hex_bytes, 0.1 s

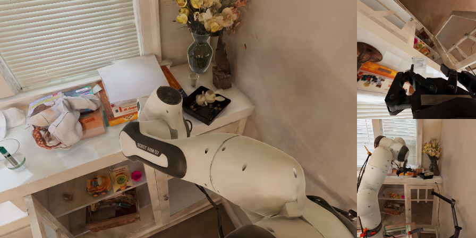R -154 692 526, -38 90 22, -46 2 -89, 85. Camera 749, 0 72 69, 100 0 0

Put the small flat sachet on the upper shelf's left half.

80680F80A7F97FF801073
